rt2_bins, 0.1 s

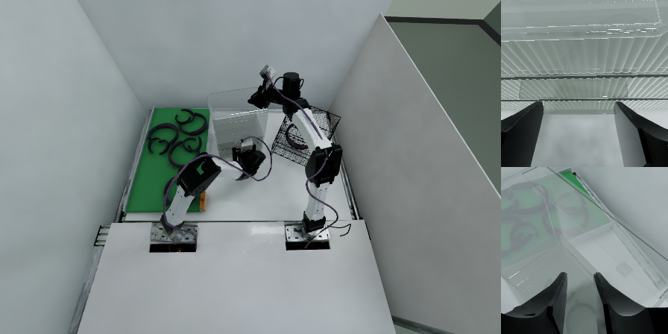R 514 -40 339, 44 88 -18, 89 -45 -1, 23. L 406 4 60, 92 23 -31, 23 -97 -4, 66. Camera -164 1 964, 47 -4 -88, -2 -100 4

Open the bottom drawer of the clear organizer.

0 128 128 127 128 128 127 188 118 128 127 128 128 130 104
